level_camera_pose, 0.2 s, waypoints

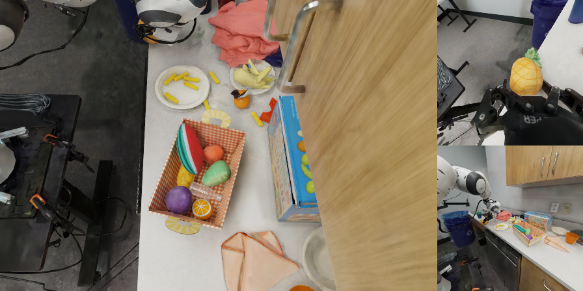R -225 752 825, -52 75 42, 78 21 59, 88. Camera 786, 1 89 45, 100 -1 0
R444688456448575542578521559088

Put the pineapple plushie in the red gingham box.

R444689459449574544579520558048
